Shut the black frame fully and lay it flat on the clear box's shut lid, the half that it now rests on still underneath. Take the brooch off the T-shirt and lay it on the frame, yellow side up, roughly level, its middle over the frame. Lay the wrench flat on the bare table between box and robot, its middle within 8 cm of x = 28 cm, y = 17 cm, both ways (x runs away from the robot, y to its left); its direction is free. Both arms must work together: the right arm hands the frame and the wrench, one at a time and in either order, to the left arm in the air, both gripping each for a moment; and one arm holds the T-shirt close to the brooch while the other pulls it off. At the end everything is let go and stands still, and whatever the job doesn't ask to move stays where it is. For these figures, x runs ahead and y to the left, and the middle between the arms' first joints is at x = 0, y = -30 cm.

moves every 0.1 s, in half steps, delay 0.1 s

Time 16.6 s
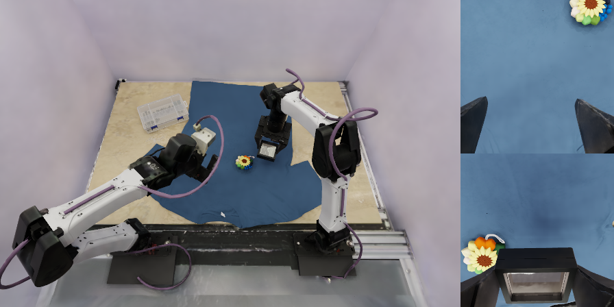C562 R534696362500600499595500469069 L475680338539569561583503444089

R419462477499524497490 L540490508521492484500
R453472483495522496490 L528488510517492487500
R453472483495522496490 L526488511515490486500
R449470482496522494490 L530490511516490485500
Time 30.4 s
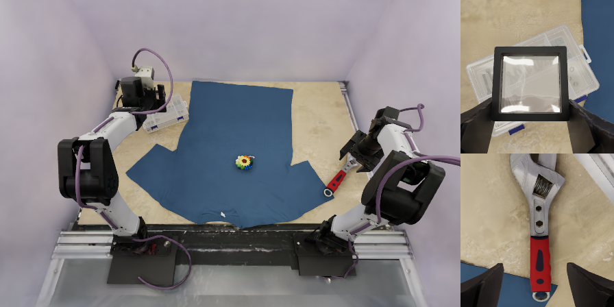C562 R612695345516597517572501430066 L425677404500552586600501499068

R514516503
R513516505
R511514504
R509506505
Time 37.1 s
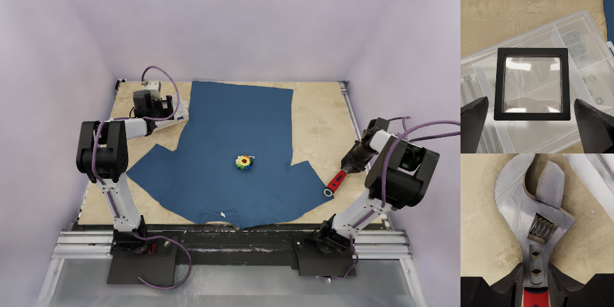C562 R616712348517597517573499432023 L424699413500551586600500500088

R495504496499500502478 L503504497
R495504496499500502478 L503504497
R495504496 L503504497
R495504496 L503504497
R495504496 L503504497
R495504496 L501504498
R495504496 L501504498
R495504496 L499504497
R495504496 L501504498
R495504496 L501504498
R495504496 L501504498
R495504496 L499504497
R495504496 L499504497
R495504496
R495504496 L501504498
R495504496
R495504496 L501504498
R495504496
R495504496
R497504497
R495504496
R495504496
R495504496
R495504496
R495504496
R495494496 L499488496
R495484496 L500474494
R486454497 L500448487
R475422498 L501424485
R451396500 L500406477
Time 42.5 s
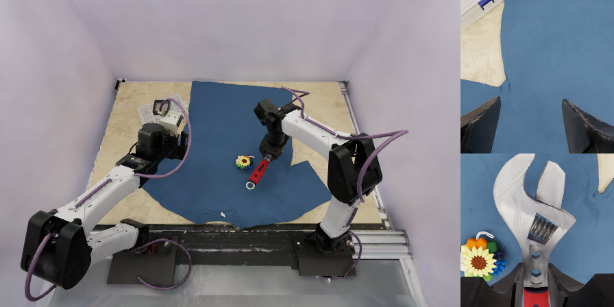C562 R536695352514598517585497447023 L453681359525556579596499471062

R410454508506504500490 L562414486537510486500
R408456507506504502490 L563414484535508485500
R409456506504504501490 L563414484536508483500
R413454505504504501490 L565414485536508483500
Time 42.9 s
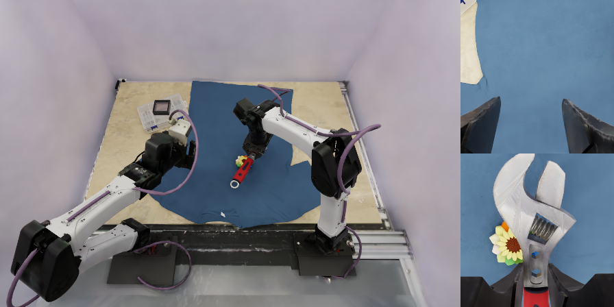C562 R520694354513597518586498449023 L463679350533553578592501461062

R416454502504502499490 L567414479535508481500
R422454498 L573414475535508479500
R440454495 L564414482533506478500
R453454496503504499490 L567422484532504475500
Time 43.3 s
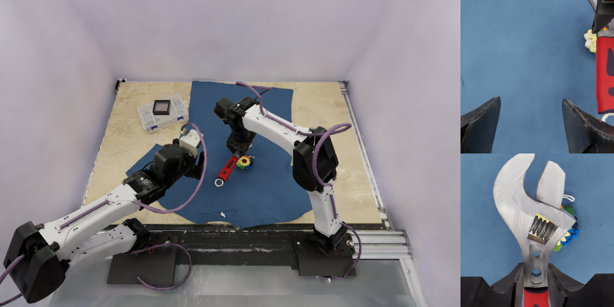C562 R507694356513597519587498451023 L471679343539551577588503453062

R468454495 L567426490530502475500
R479454494 L563426495529500472500
R490454492 L560434511530498470500
R495454490 L554438526529492468500
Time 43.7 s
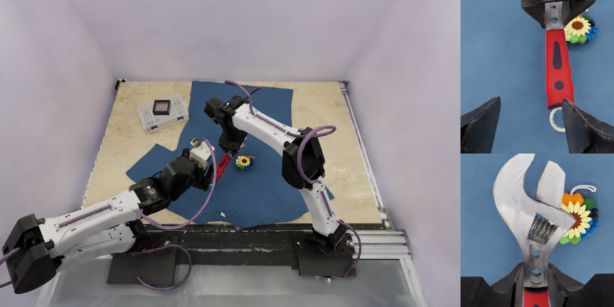C562 R500694356513597518587497451023 L479680334545550574584506445062

R499454491 L553442530527492467500
R498454495506502502490 L551430529527494467500
R495456496508502503490 L550422533528494463500
R493456495505502504490 L548420532528494463500
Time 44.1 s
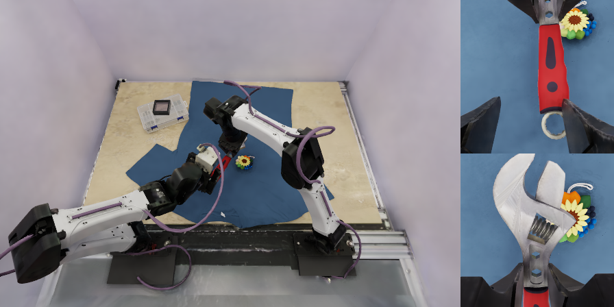C562 R501694356515597517587496450023 L482685334544550575584508446062

R495458496505502504490 L547428530525494465500
R495462496505502504490 L546430527523494466500
R498474493 L539432527522494468500
R502482494 L541430527522494468500
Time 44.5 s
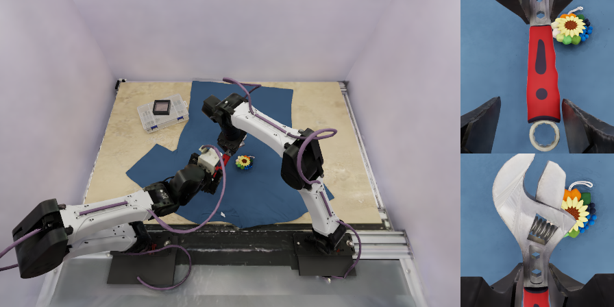C562 R500691356515597519586497449023 L484687334544549575584508446062

R500482500 L545426529525494466500
R501484503 L543424528525494466500
R501488504 L541420527523496466500
R499496504 L537416528523494466500
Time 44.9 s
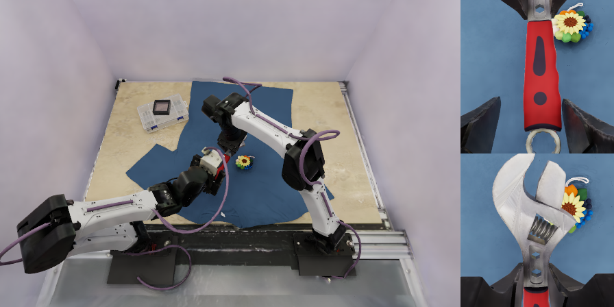C562 R500689355514597519586498449023 L485689334543549576584509446062

R499504504 L537412528523494466500
R499508502 L537414528523496466500
R499508502 L537414528523496466500
R499506502 L535416525522496468500
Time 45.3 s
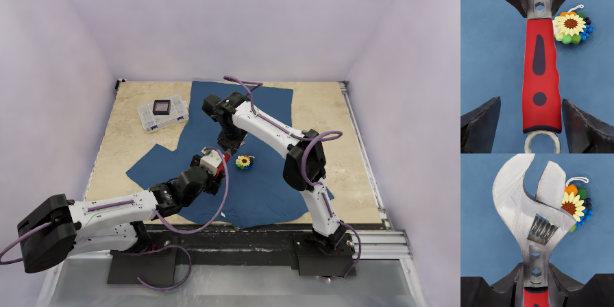C562 R500688355513597520586498449023 L485688335544548576584508447062

R499506502 L532424522519496471500
R499506502 L529432519516498474500
R499506502 L524444517512500479500
R500506500 L519456513510500484500
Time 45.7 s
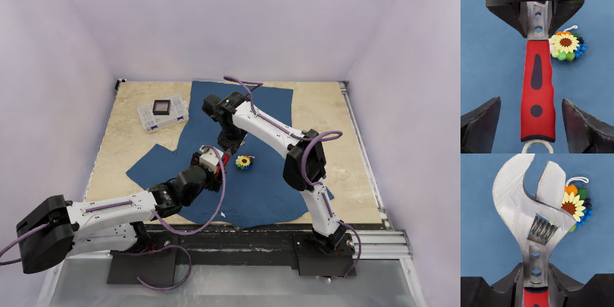C562 R500688355513597520586498449023 L487683336546540579586504448062

R500506500 L512474508506500489500
R500506500 L507488505504500495500
R500506500 L501498503
R500506500 L499504502
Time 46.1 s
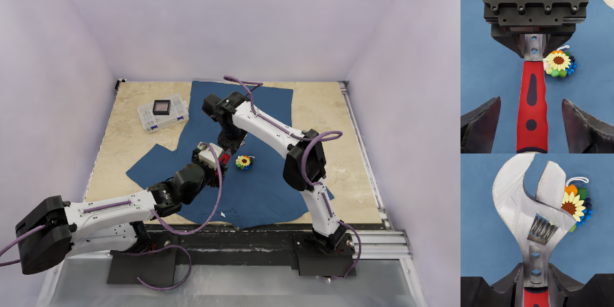C562 R500688355513597520586498449023 L490678338548534581586501449062

R500506500 L498508499
R500506500 L498508499
R501506498 L496508499
R501506498 L496508499
R501506498 L496508499
R503504499 L498508499
R502504501 L498508499
R501504498 L498508499
L499506497
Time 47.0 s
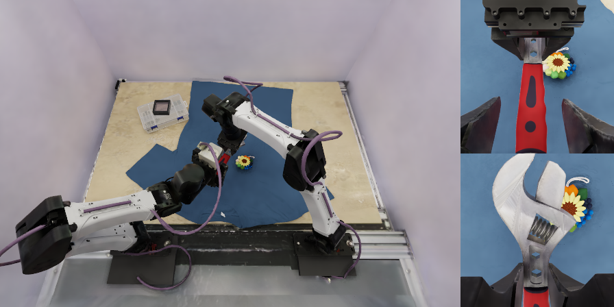C562 R500688355513597520586499449023 L490677338548533581586500449062

L499506497
L498506499
L496506499
L505518510
L512530519
L521538531
L521528535
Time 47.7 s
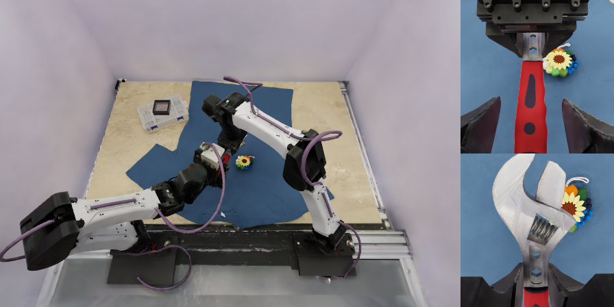C562 R500688355514597520586498449023 L490680338547535581586502449062

L524512534505504493500
L525498530506506489500
L522486521506506489500
L522482521506504489500
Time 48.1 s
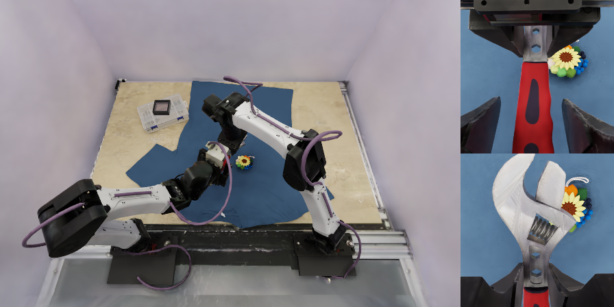C562 R500688355514597520586498449023 L492688343546538580586503450062

L523480519505504491500
L524482523505504491500
L521482525505504491500
L521482525505504491500
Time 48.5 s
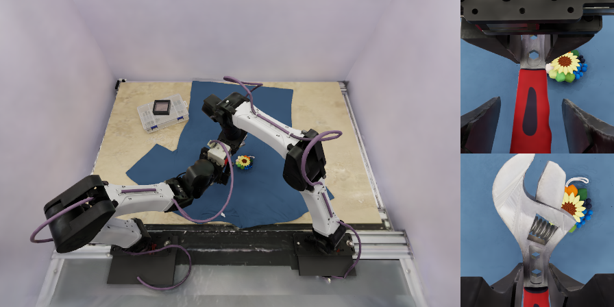C562 R500688355514597520586498449023 L494689345546538580586502449062

L520484522505504493500
L519484519505504493500
L514482514504502495500
L511482510504502495500
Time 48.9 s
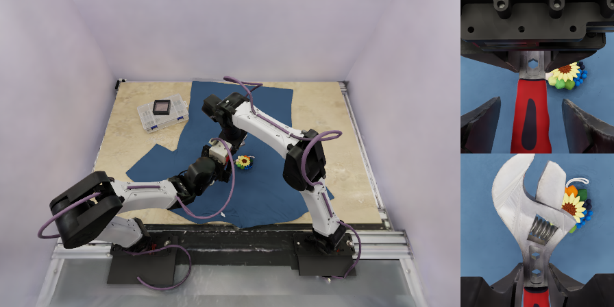C562 R500688355514597520586498449023 L495689347547537580586502449062

L510482508504502495500
L510484508504502495500
L510484508504502495500
L508484507504502495500
L506486506
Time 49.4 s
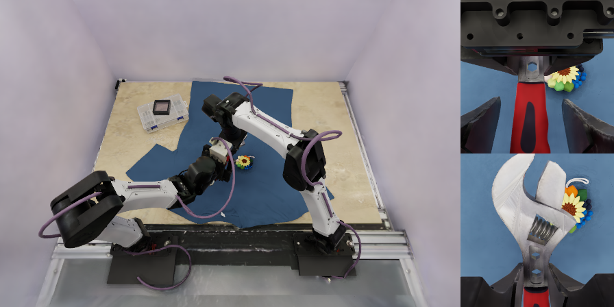C562 R500688355514597520586498449023 L496688347548536580586501449062

L505492504
L501496503
hold
hold
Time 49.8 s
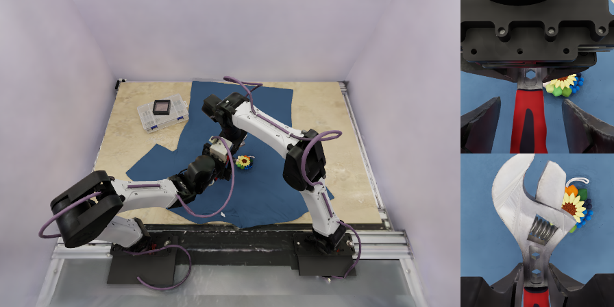C562 R500688355514597520586498449023 L496687348549534580585501448062

hold
hold
L500500500500500500460
L500502500499500502460
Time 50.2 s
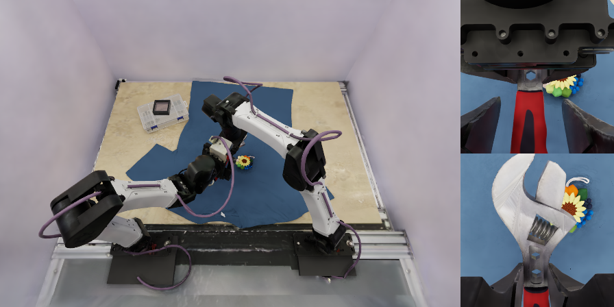C562 R500688355514597520586498449023 L496687348549534580585500448057

L500502500499500502460
L501500498500500500470
L501500498500500500470
L501500498500500500470
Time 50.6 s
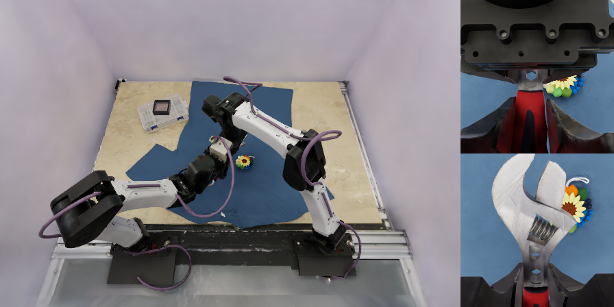C562 R500688355514597520586498449023 L496687348549534580585501448030

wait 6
R499500502500500500540
R499500502500500500540
R499500502500500500540
R499500502500500500507 L502486505
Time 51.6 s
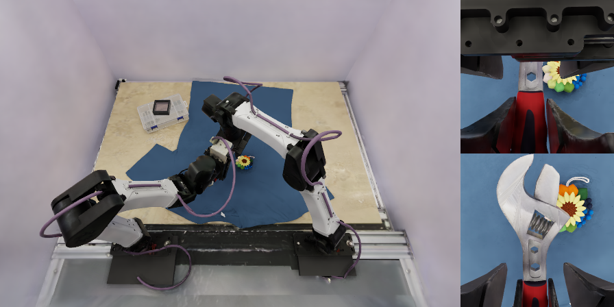C562 R500688355513597520586498449061 L495689347548538579585502448030

L506476508507500492490
L507472509508500490490
L510472508508500490490
L508474507508500490490
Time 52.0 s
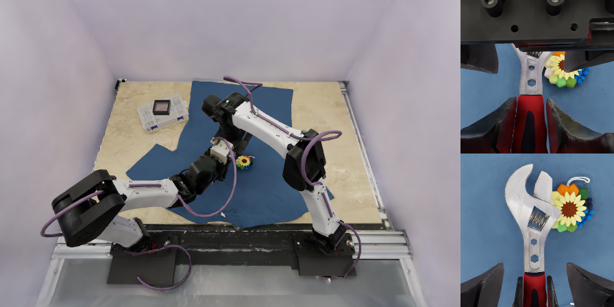C562 R499688355513597520586499449065 L495690347547539579585503448030

R504480506 L506478502507500492490
R509458512 L501486498504500495490
R510450512 L470490489
R520456505495498496500 L436494483
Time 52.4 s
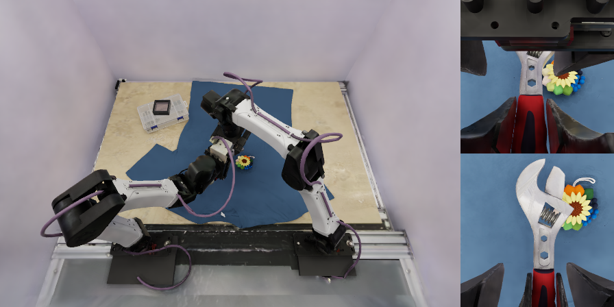C562 R497684357510597523586503449065 L496688348548535580585501448030

R529482496493498491500 L439498480
R529502491489498490500 L426498486
R525510490491498490500 L424508488496502505490
R519510494492498493500 L407518481493504508490
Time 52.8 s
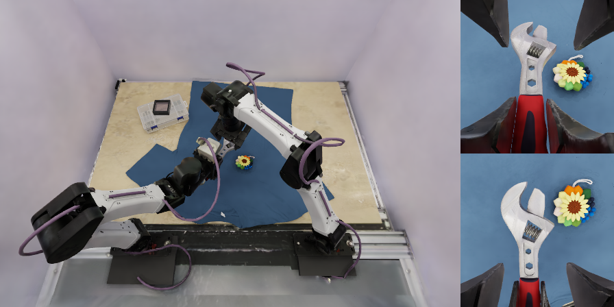C562 R498679358510597523586503449065 L488683347549530582586499449030

R517508495494500494500 L424524481492504510490
R527516501492502497460 L432524478490506511490
R536524506492506499460 L433528474488508510490
R543532511491510501460 L419532471486510510490
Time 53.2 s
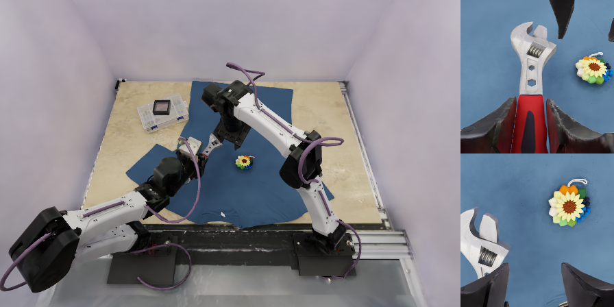C562 R500680357512597520586500449041 L475680346547528584587499451030

R530520511494508504472 L430532475488506510490
R526512516498510512477 L435534473485510512490
R531512520498512516492 L439540470483512511490
R546522521496516518500 L427542465482514508490
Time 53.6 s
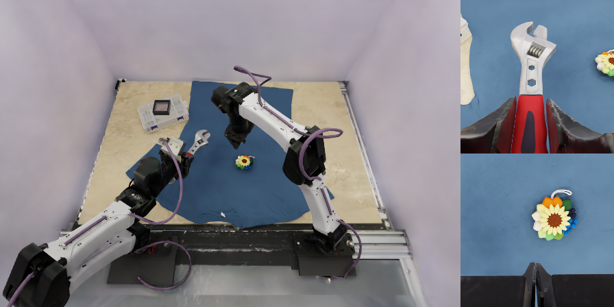C562 R507687359515598512583494444000 L462678346545526585588500453030

R535512521501514515500 L441542470482510508490
R532512524500514517500 L449544469483512507490
R527514525502514518500 L453548466481514506490
R538524524498516518500 L438548465480510501490
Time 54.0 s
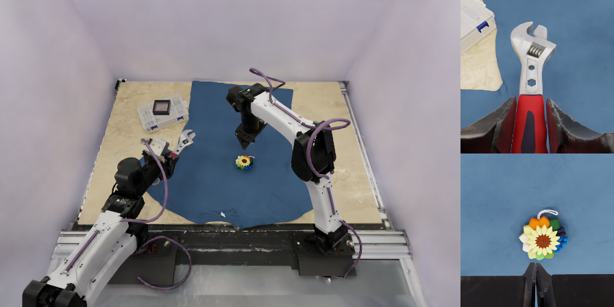C562 R514693361512599505578494437000 L449678345542527587590502456030

R533516520499514515500 L451540470483508500490
R529512521501512515500 L460542471484508498490
R522508516501510515500 L463548472482510498490
R525514513499510515500 L448550473482504496490
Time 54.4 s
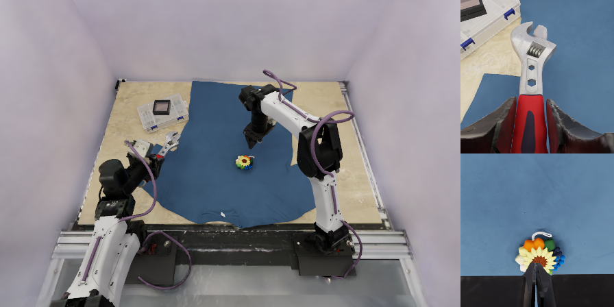C562 R521698365508600501572495431000 L436679345536528589592504462030

R521506512500508513500 L458546476485502495490
R517504511503506510500 L463548478486502493490
R511502506503504510500 L465552479486502491490
R510506501502504507500 L452556481487496489490
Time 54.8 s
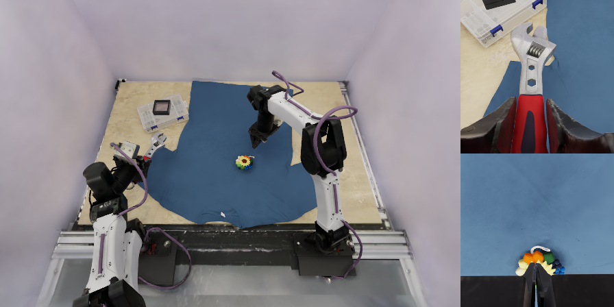C562 R525701367504600498569496427000 L424681344528529591595505470030

R508500503502504507500 L460546486489496490490
R505496504502502505500 L463538491494498492490
R502494501 L462532495496498492490
R499494497 L449534494499492491490
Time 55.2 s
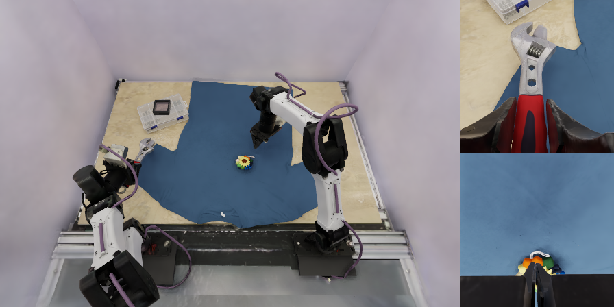C562 R526702367502600497567497426000 L413687343518534592598502480030

R499494497 L460528494498494493490
R499494497 L462528495501494492490
R501494498 L460528498501494492490
R501492498 L448534498501490492490
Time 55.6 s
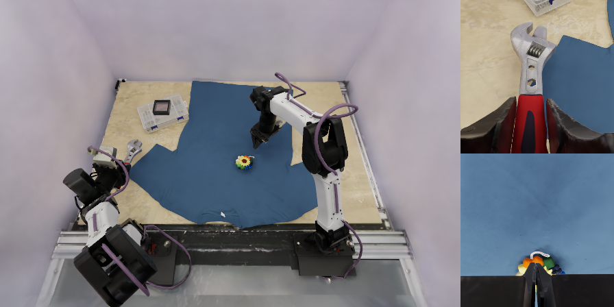C562 R526703367502600497567497426000 L402690343508534594600503491030

R499488502 L461532497499492491490
R499488502 L468522499503494492490
R499494502 L474514501504496495490
L475518499503496492490
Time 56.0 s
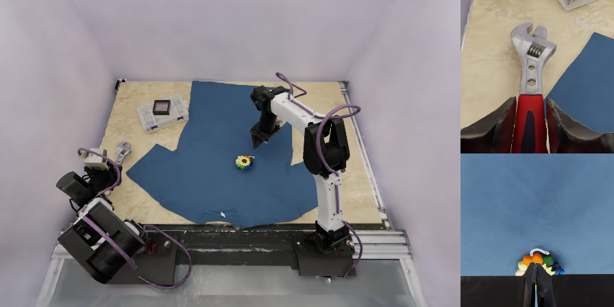C562 R526701367501600499568499426000 L392694343499534594600502500030

R503504499 L480520497500496489490
R501504498 L485516499500498489490
R501504498 L494512500499500491490
R501504498 L496508501499500491490
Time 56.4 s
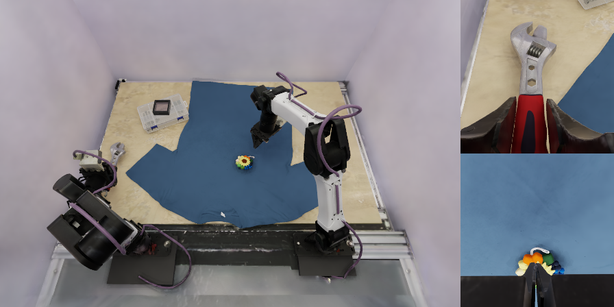C562 R526701367500600499568499426000 L387696343494533594600503505030

R500504500 L493508502499500491490
L489510500500498489490
L487512502500498489490
L487510502500498489490
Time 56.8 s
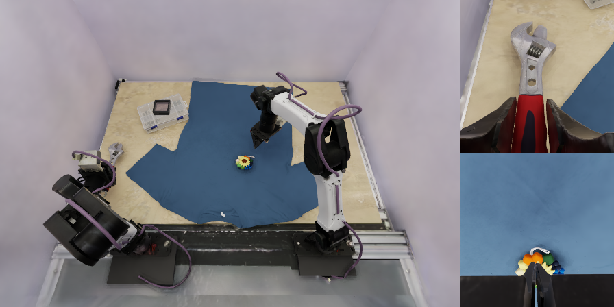C562 R526701367500600499568499426000 L386697343493533594600503507030

L492504504500500489490
L497502503500500489490
L501502503500502489490
L504504501500502489490
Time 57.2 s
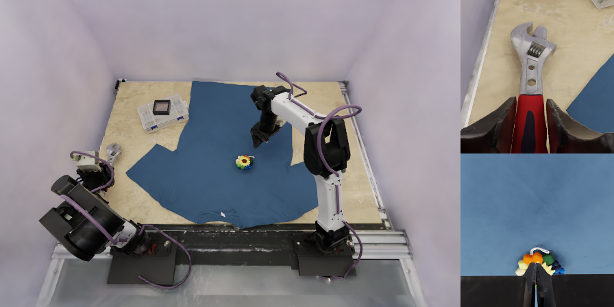C562 R526701367500600499568499426000 L384697343491533594600503508030

L506504502500502489490
L506506500498502489490
L506506500498502489490
L506506500499504491490
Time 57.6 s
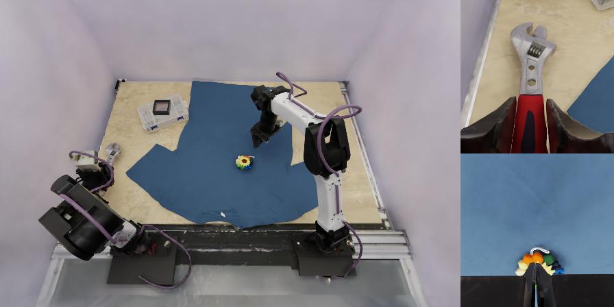C562 R526701367500600499568499426000 L383697343491533594600503509030

L509508499499504491490
L514510497499504491490
L515506499498504493490
L511502498
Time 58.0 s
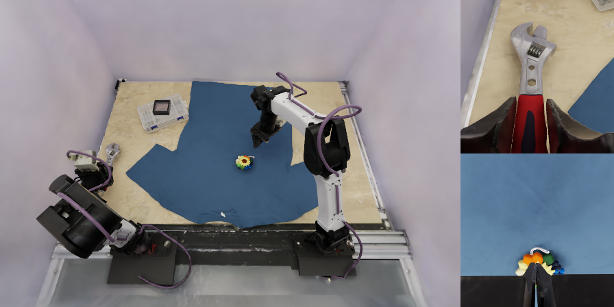C562 R526701367500600499568499426000 L383697343492533594600500509030

L509502499
L504498499
L502496501
L502496501
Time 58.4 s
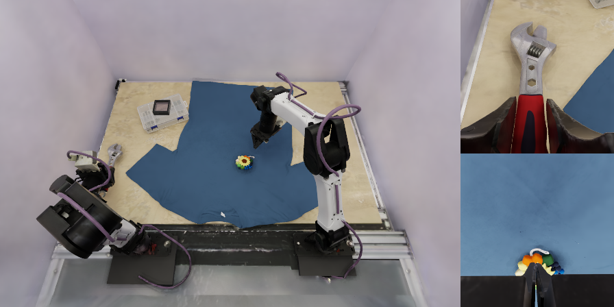C562 R526701367501600498568498426000 L384698343493534594600497508030

hold
hold
hold
hold
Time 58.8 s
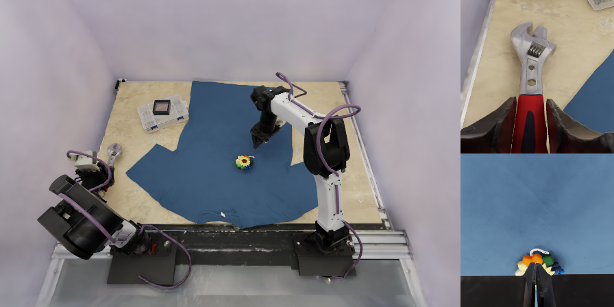C562 R526701367501600498568498426000 L384697343493534594600498508030

hold
L497506501
L497510503
L494514504
L491518507
L491516507
L488512509
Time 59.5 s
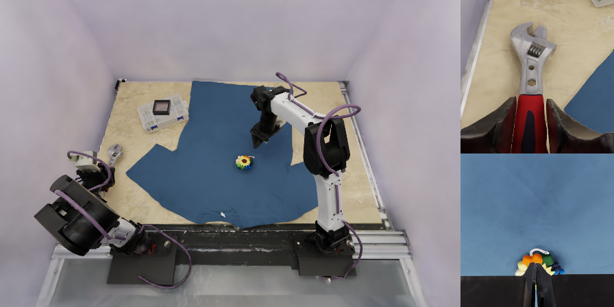C562 R526701367501600498568498426000 L384700343494535594600497508030

L488510510502500505490
L488508510502500505490
L488510510502500505490
L488512510
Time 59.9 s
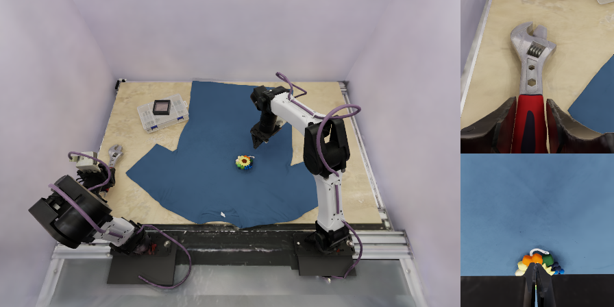C562 R526701367501600498568498426000 L383701344494534594600497508030

L490514509
L490516509
L491520507
L492520506
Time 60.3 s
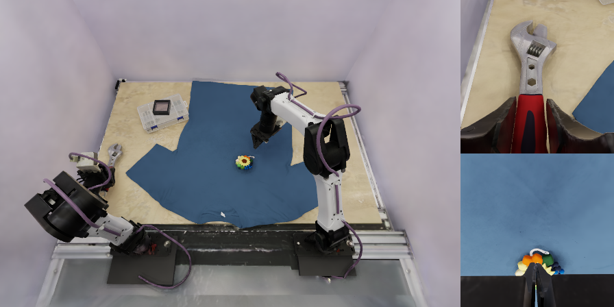C562 R526701367501600498568498426000 L382702345494533594600498507030

L492522506
L494524504
L495524502
L496526501
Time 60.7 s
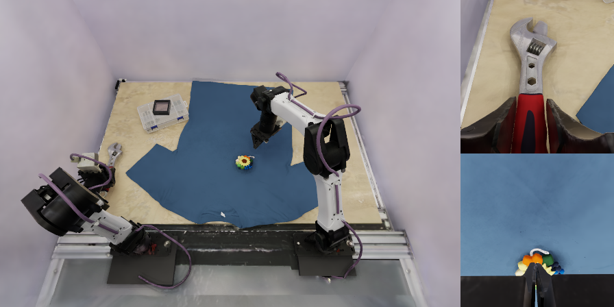C562 R526701367501600498568498426000 L381704345494532595600499507030

L497528501
L498528499
L499530497
L501530498496496499490
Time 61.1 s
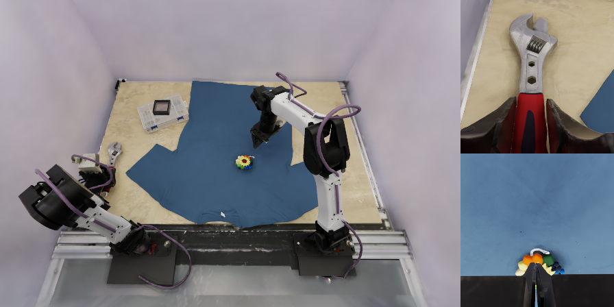C562 R526701367501600499568499426000 L381706346494532595600499506030

L501532496494496498490
L501532496494496498490
L502532494494496498490
L504532495494496498490
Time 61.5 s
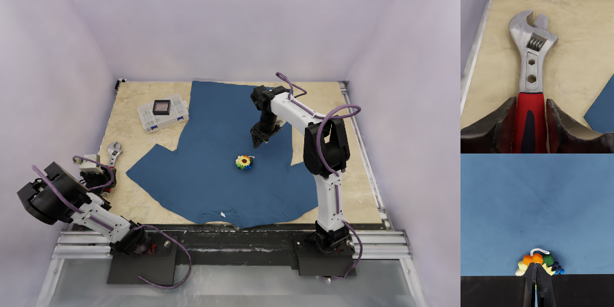C562 R526701367501600499568499426000 L381708346494531595600500506030

L505530493494496498490
L505526493494496498490
L505524491493496495490
L505524491493496495490
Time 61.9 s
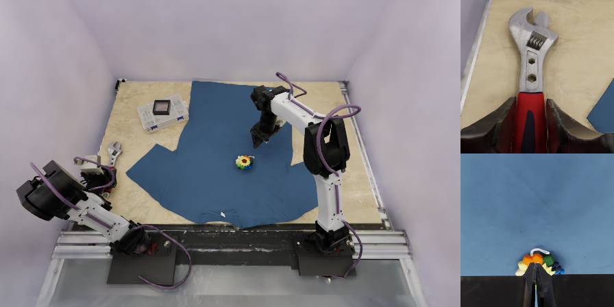C562 R526701367501600499568499426000 L380709347494530595600501506030

L508524490491496495490
L508524490491496495490
L508524490491496495490
L506524489491496495490
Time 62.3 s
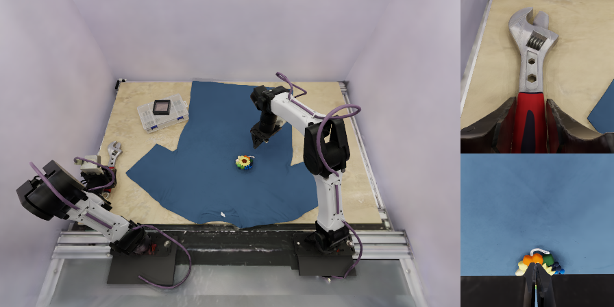C562 R526701367501600499568499426000 L380709347494530595600501506030

L506524489491496495490
L500500500500500500490
L500500500
hold
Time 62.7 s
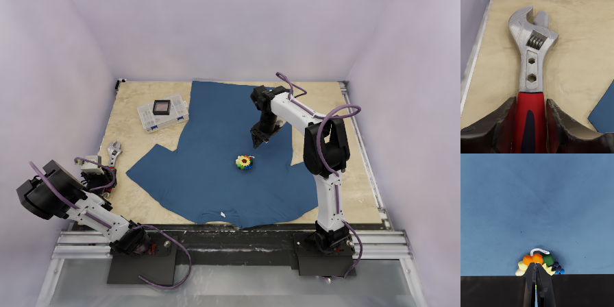C562 R526701367501600499568499426000 L380709347494530595600501506030

hold
L498500499500500500526
L500500500500500500526
L500500500500500500525
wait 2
